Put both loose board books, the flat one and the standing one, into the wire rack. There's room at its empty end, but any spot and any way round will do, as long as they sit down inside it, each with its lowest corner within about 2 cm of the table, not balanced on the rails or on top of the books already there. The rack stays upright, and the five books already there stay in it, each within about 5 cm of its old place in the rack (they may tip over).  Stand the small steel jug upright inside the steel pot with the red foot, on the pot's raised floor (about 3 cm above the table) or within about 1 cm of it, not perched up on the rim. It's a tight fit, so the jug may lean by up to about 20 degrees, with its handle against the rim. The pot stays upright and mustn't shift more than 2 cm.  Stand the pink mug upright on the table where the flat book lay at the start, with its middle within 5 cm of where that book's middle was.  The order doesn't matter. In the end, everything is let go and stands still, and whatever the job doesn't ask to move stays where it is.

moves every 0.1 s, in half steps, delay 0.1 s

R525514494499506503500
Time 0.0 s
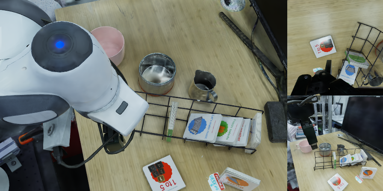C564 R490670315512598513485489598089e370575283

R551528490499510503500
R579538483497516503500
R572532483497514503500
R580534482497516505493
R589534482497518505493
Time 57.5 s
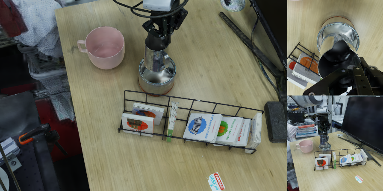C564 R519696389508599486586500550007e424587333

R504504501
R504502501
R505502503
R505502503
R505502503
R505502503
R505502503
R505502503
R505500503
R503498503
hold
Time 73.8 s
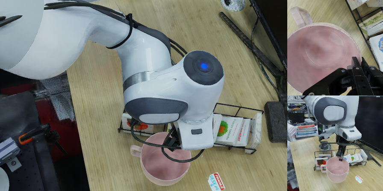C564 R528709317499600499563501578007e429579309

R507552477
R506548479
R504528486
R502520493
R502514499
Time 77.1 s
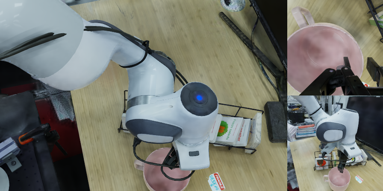C564 R529724313500600500564500577036e437585313

hold
R499470503
R498442501
R504412501
R509392501
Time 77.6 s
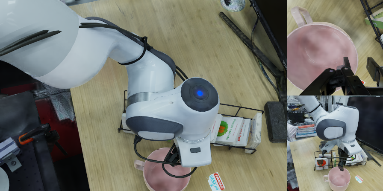C564 R530720315502600500563499577036e435584312

R520380504
R528376510
R520414504497504505500
R510454499497504505500
R500488494496502506500
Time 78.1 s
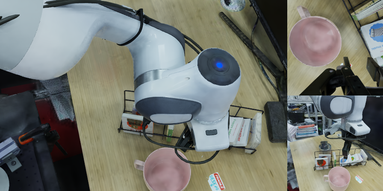C564 R535699317502600502563497577036e428579307

R496506489494502506500
R496508489494502506500
R497508490495502504500
R501506491
R503504495
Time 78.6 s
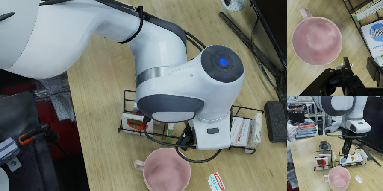C564 R534699317500600501564499577036e428579307

R503502497
hold
hold
hold
hold
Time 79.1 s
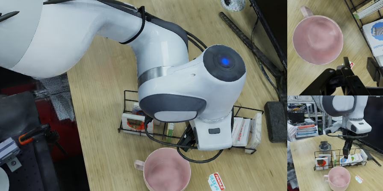C564 R535699316500600500564500577036e429579307

hold
hold
hold
hold
hold
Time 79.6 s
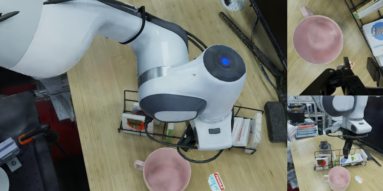C564 R535699316500600500564500577036e429579307

hold
hold
hold
hold
hold
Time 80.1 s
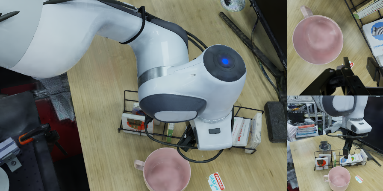C564 R535699316500600500564500577036e429579307

done
